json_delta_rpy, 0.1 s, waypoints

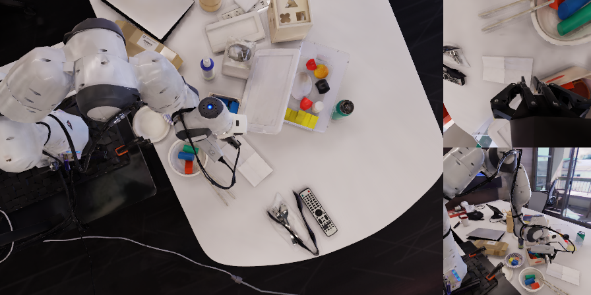R 512 -231 68, 9 -27 -96, -32 90 -29, 27. Camera 436 -316 1342, 3 6 -100, 92 -40 0

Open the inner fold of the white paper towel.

{"arm": {"position": {"x": 6.5, "y": -10.4, "z": -1.9}, "rotation": {"roll": -1.5, "pitch": -0.8, "yaw": -0.3}, "grip": 0.34}}
